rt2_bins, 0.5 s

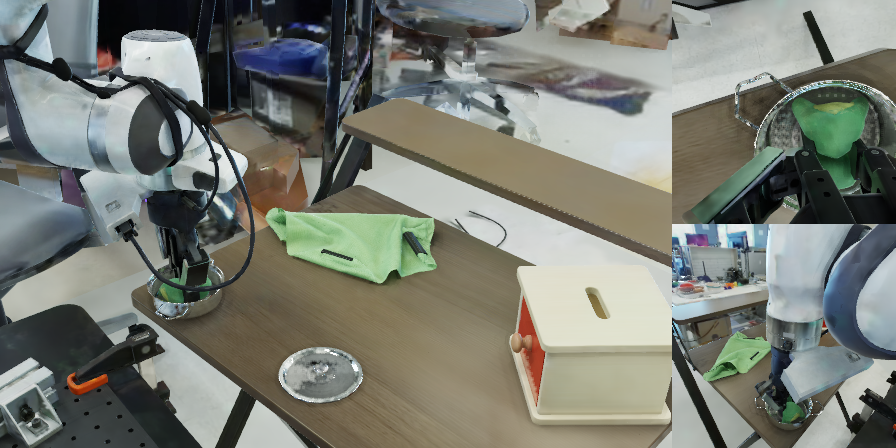R 453 268 15, 0 0 -100, 12 99 0, 27. Camera 97 -582 649, 49 71 -51, 82 -57 0

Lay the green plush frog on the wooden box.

0 133 121 183 128 128 128 255
